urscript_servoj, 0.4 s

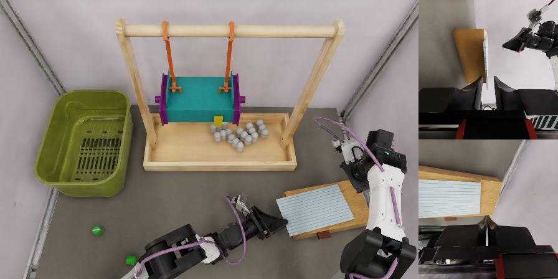R joints -21 105 99 -67 3 -43, 349 -476 166, 22 -14 -97, 35 -91 21, 0. L joints -62 143 72 72 -2 -89, 263 -247 74, 50 -87 1, -1 0 100, 28. Camera 4 -2 1050, 50 0 -86, 1 -100 1
servoj([-0.3681, 1.8382, 1.7252, -1.1728, 0.0499, -0.7575]) # right
rq_move(255) # right
servoj([-1.0746, 2.4969, 1.2507, 1.2576, -0.0338, -1.5505]) # left
rq_move(173) # left

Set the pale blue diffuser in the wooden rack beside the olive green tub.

servoj([-0.3673, 1.8746, 1.9237, -1.3573, 0.0519, -0.7573]) # right
servoj([-1.0709, 2.5601, 1.3935, 1.1756, -0.0468, -1.5524]) # left
rq_move(174) # left
